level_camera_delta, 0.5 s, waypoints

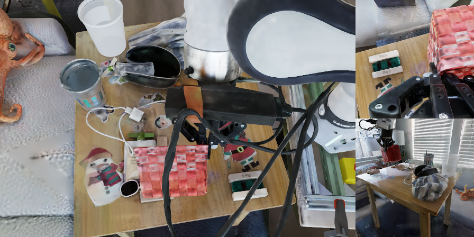R 49 498 181, 0 90 -44, -99 5 10, 4. Camera 660, -1 89 45, 100 1 0

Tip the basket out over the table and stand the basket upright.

R545499540551500506496
